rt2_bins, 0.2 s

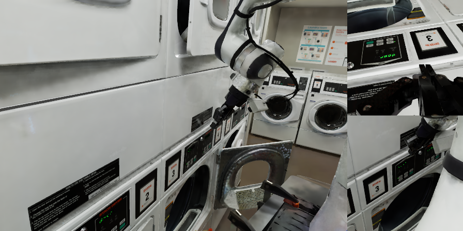R 458 -177 1203, 43 18 -88, -11 98 15, 0. Camera 30 525 1505, 64 -70 -32, -72 -69 6

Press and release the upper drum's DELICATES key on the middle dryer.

0 141 117 91 125 109 131 255
